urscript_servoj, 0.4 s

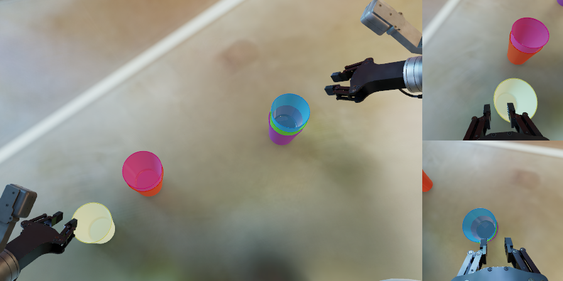R joints 16 51 -12 -92 20 44 58, 476 -251 213, 39 59 -70, 75 -64 -12, 26. L joints 42 69 -9 -113 -53 21 -20, 345 288 115, 52 -48 -70, -58 -80 12, 26. Camera 137 53 905, 37 -8 -93, -20 -98 0
servoj([0.2814, 0.8926, -0.2030, -1.6127, 0.3414, 0.7745, 1.0192]) # right
rq_move(162) # right
servoj([0.7312, 1.2069, -0.1614, -1.9691, -0.9219, 0.3704, -0.3429]) # left
rq_move(162) # left

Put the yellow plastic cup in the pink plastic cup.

servoj([0.2825, 0.8963, -0.2069, -1.6127, 0.3469, 0.7735, 1.0142]) # right
rq_move(158) # right
servoj([0.6639, 1.2049, -0.0885, -1.9483, -0.9169, 0.3660, -0.3359]) # left
rq_move(160) # left
